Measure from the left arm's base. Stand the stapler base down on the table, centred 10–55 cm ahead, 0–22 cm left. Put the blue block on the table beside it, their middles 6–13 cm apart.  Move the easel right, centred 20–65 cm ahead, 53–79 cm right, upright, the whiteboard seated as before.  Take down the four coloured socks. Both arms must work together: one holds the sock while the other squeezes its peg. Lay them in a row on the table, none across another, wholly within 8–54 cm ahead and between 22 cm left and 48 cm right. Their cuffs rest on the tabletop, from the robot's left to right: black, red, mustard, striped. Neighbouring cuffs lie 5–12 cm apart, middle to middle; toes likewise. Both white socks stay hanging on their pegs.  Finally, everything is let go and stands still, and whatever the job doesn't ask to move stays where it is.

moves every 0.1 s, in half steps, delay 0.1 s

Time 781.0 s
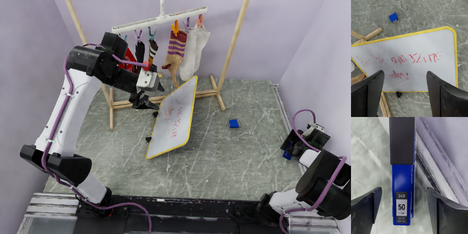C555 R642702349541566563584500446067 L493619350588547497479533408061

hold
hold
hold
R498502498
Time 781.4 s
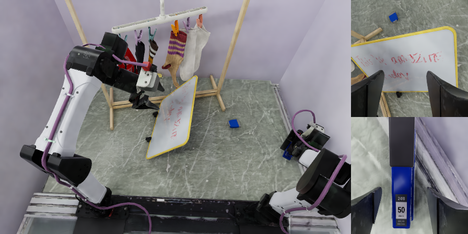C555 R643702349541565564584500446067 L493619350588547497479533408061

R498502498
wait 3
R498502500498500500460
R498502500498500500460
R498502500498502500460
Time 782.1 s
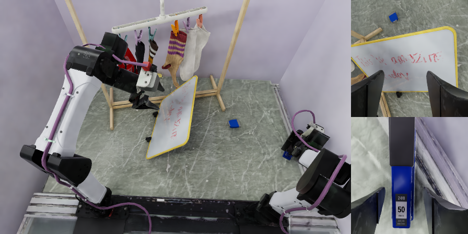C555 R643702349541565564584500446057 L493619350588547497479533408061

R500500498500502500471
R500502498500502502476
R500502498500502502476
R498502500500500500476
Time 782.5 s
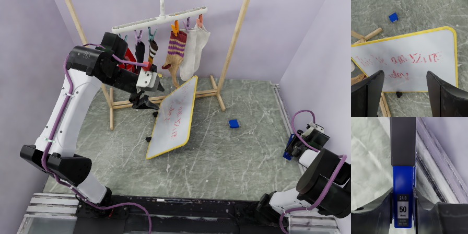C555 R642702349541565564584500446025 L493619350588547497479533408061

R494472500500498500490
R490442501500494500490
R490432499500494500490
R480410507504484496490
R475388524509474489490
R482394531513474487490
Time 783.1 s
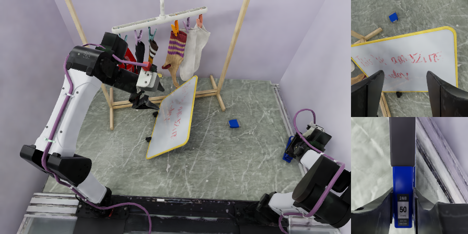C555 R639701345538570561584501446025 L493619350588547497479533408061

R468388538517464485490
R458390539519458487490
R462404532517462487490
R454394537519456487490
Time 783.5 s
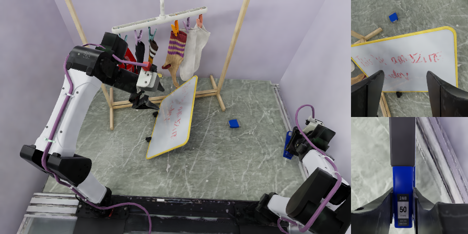C555 R633691346530568566591500458025 L493619350588547497479533408061

R450386537521452485490
R458396537519458485490
R452388537521454485490
R446386535521450485490
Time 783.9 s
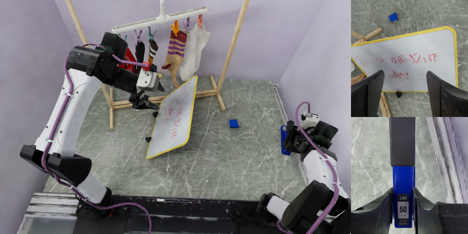C555 R627684348521566572596499473025 L493619350588547497479533408061

R454398531519458487490
R446392531521454487490
R438388530523452487490
R445398525521456489490
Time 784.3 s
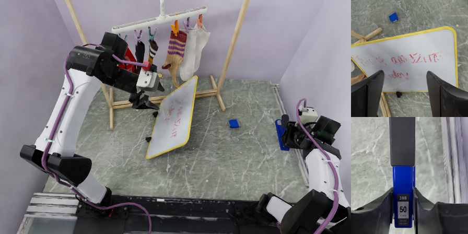C555 R620676350508564576600497492025 L493619350588547497479533408061

R435394526523454489490
R427394522523454489490
R427400520521458489490
R419398519523458489490
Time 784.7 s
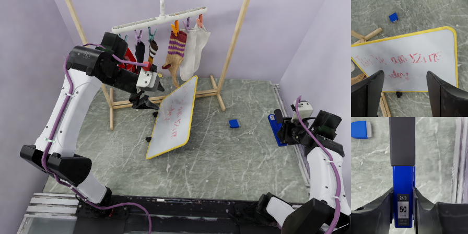C555 R612668351496562578599495509025 L493619350588547497479533408061

R415400515523460491490
R413404513523460491490
R407404512523460491490
R407404512524462493490
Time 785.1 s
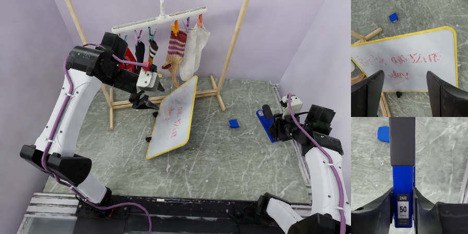C555 R600662352483561578596492527025 L493619350588547497479533408061

R404404510524464493490
R434414510522474493490
R438414510522478493490
R436414508522478493490
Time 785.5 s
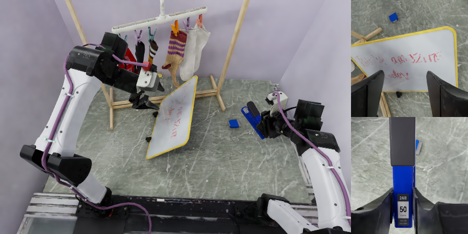C555 R586656353470559575589490544025 L493619350588547497479533408061

R422410509522474493490
R436416510522478497490
R439418512522482497490
R439422512520482499490
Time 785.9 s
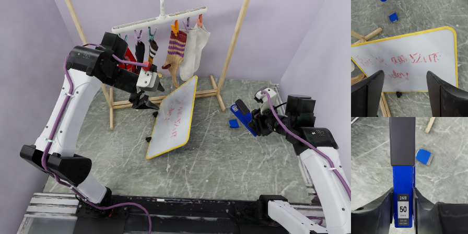C555 R575651352462558572582486555025 L493619350588547497479533408061

R423418513518478497490
R435420512518482501490
R437418512520482501490
R436420510520482501490
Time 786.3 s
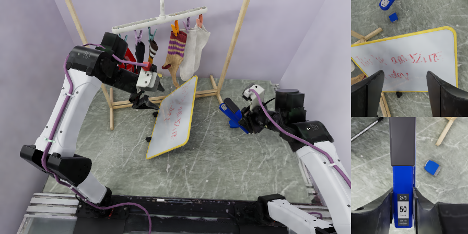C555 R565647352455559567575483564025 L493619350588547497479533408061

R422418509520476501490
R406416508522470501490
R406418508522468501490
R420424507522472501490
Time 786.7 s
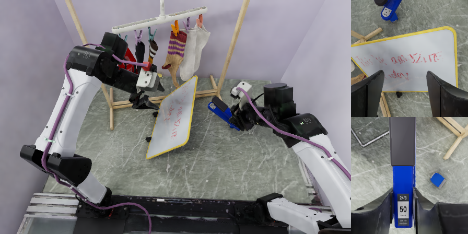C555 R555643352449559562566481572025 L493619350588547497479533408061

R420428505522468501490
R418430503524462501490
R432434502522468503490
R422434499524462503490
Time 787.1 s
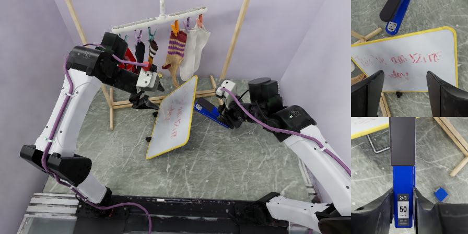C555 R542641351441560554554479582025 L493619350588547497479533408061

R414436495522456505490
R424436495522460507490
R413438491520456507490 L520510501
R415438489522456507490 L538518500
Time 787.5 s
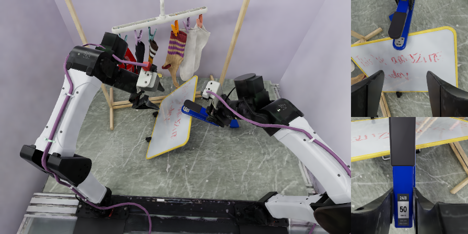C555 R531640351434561544537475589025 L493619350588547496479533408061

R423438491520460507490 L540518502
R444440493519468509490 L542506505508496500500
R470440496517480511490 L539494510512494497500
R484442497515488513490 L538494506512494497500
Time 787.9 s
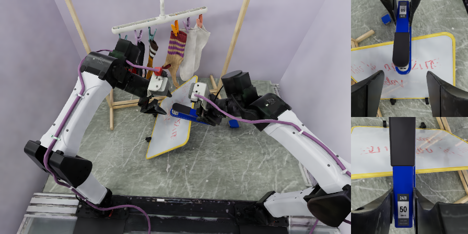C555 R522639350429561536523473593025 L499625349587549492476528407061

R484440497515490513490 L526490506512494495500
R484442499515490513490 L521490511512494495500
R484440499515490513490 L517488511512494495500
R486446499515492513490 L519486509512496495500
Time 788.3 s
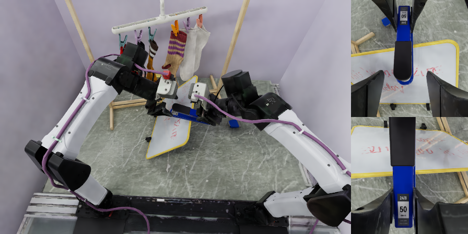C555 R522639350429561535522472594025 L504627349587549493477528407061

R490460499511494511490 L520488505510496497500
R494478498506498506490 L516488505510496497500
R496484500506500506490 L516488505510496497500
R498484502506500504490 L516490505510496497500
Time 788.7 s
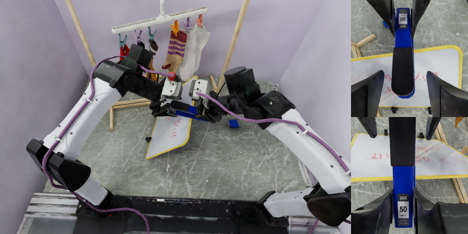C555 R520634350425557534520470593025 L507628349587549494477529407061

R498486502504500504490 L510488507510496495500
R500490500 L506484506510496495500
L500482506510496495500
L498478506510498495500
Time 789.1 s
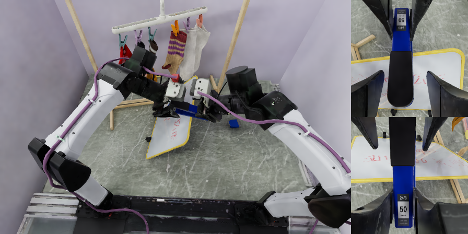C555 R520632350424555535520468593025 L509630349587549494477529407061

L498478504510498495500
L498478502510498495500
L498480502510498497500
L498484502508498498500
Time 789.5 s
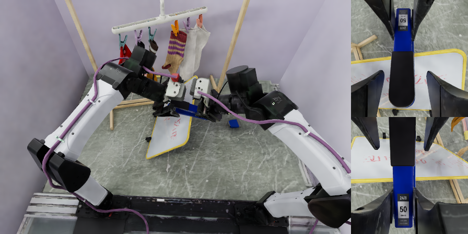C555 R520632350424555535520468593025 L509628349587548496478531407061

L500492502
hold
hold
hold
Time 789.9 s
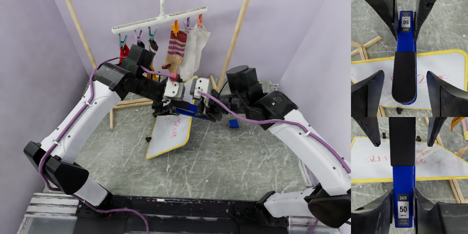C555 R520632350424555535520468593025 L509627350588548498479534408061

hold
hold
L500502502498500500460
L500502502498500500460
L500502502498500500460
